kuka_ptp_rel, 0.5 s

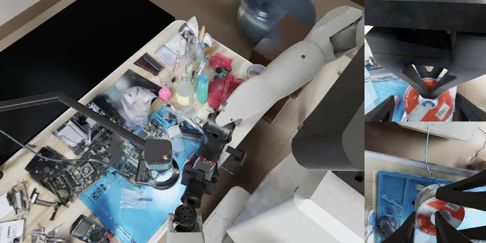R joints -47 -53 89 125 47 25 72, 304 -87 81, -2 10 -99, -21 97 10, 22. L joints -14 35 -40 -116 8 10 23, 299 -61 79, 32 -88 -34, -94 -34 0, 68. Camera 186 186 941, 28 -32 -90, -75 -66 0

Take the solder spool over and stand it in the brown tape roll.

R: PTP_REL {A1 0.06, A2 -8.93, A3 -1.97, A4 1.72, A5 -2.42, A6 -1.66, A7 -2.51}
R: GRIP(0.0)
L: PTP_REL {A1 -4.63, A2 6.47, A3 4.06, A4 -2.21, A5 3.09, A6 -4.73, A7 0.40}
L: GRIP(69.8)
